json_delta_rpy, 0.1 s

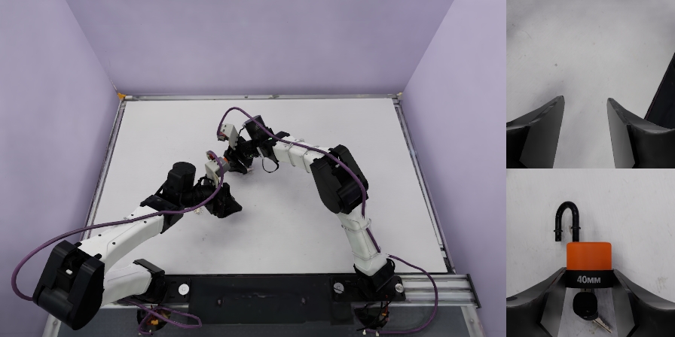R 408 93 51, 15 77 -62, 97 -24 -6, 46. L 223 72 130, 33 -82 -46, -73 -53 43, 43. Camera -156 7 953, 51 1 -86, 0 -100 -2

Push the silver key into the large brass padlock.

{"right": {"position": {"x": 5.2, "y": 13.1, "z": 0.7}, "rotation": {"roll": -0.5, "pitch": 0.0, "yaw": -1.9}, "grip": 0.01}, "left": {"position": {"x": 0.6, "y": 3.2, "z": -0.2}, "rotation": {"roll": 0.5, "pitch": -0.4, "yaw": 0.6}}}
